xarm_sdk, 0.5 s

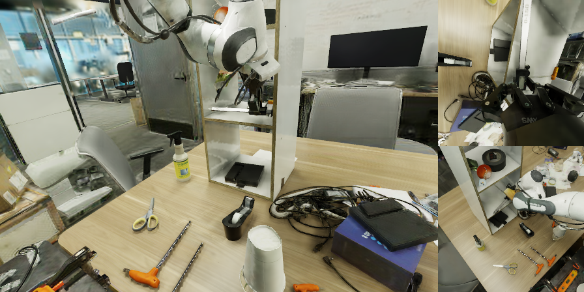R 796 -19 363, 45 12 -88, 86 21 47, 30. Camera 118 -332 563, 74 54 -41, 56 -83 -7
arm.set_servo_cartesian([796.3, -18.6, 362.7, 152.0, -0.5, 104.3])
arm.set_gripper_position(318)

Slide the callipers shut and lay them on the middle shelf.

arm.set_servo_cartesian([806.8, -3.2, 353.6, 151.9, 0.4, 93.1])
arm.set_gripper_position(0)
